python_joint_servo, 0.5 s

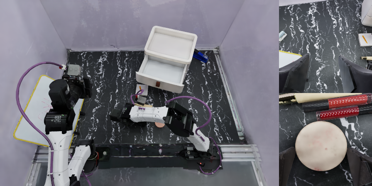R joints 72 126 95 -63 38 95, 202 53 23, 58 -26 -78, -38 -93 2, 91. L joints 1 42 63 -39 9 3, 251 286 323, 94 -14 -31, -14 -99 -1, 54. Camera -178 32 975, 50 0 -87, -1 -100 -1
right.servo_j([1.255, 2.207, 1.665, -1.107, 0.666, 1.660])
right.gripper.move(0.091)
left.servo_j([0.025, 0.740, 1.097, -0.681, 0.156, 0.051])
left.gripper.move(0.054)

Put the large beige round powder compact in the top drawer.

right.servo_j([1.242, 2.208, 1.666, -1.100, 0.680, 1.646])
